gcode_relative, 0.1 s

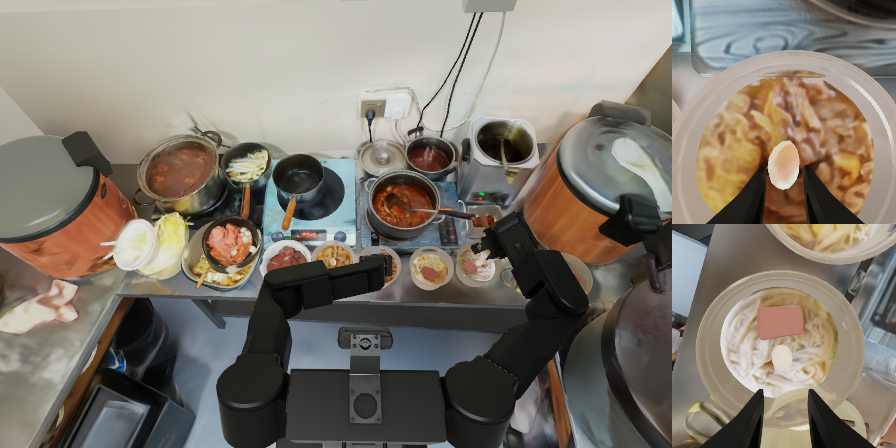R 497 -419 140, 0 17 -98, 92 38 6, 28. L 473 -71 81, 40 -12 -91, -3 -99 12, 24. Camera -86 38 1331, 50 2 -87, 2 -100 -1

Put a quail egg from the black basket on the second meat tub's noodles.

T1 G91 G1 X0.0 Y0.0 Z0.0 A0.0 B0.0 C0.0 S28.5
T2 G91 G1 X-4.4 Y7.5 Z14.7 A0.2 B0.0 C-3.1 S25.2
